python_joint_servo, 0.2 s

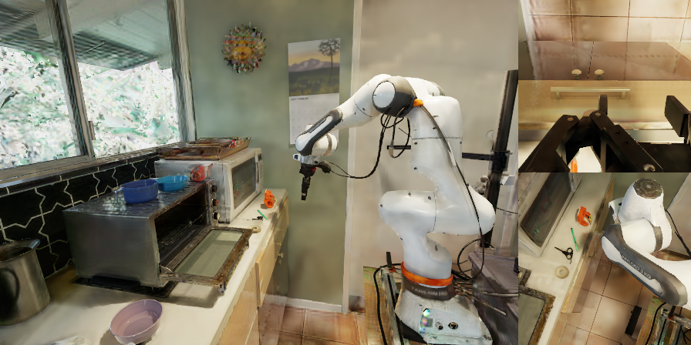R joints 86 -8 -130 -120 1 131 -52, 421 -403 343, 13 2 -99, -10 99 1, 60. Camera 198 756 737, 35 -91 -22, -93 -35 -4
arm.servo_j([1.495, -0.147, -2.274, -2.101, 0.016, 2.293, -0.913])
arm.gripper.move(0.060)

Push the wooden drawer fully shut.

finish()
